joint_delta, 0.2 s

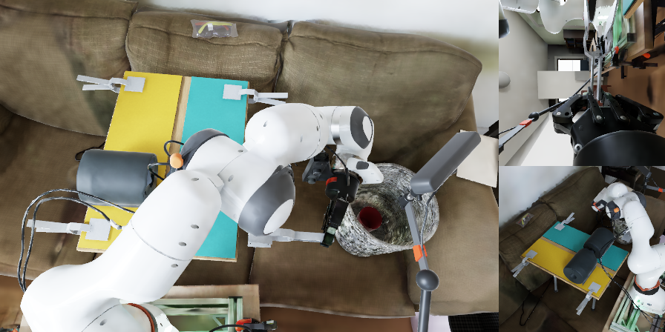R joints -40 62 -11 -67 -31 50 56, 195 -437 615, -93 36 -4, 4 -2 -100, 21. Camera 3 -204 1413, 43 -6 -90, -1 -100 6

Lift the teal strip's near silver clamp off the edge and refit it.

R510505498499475490480479
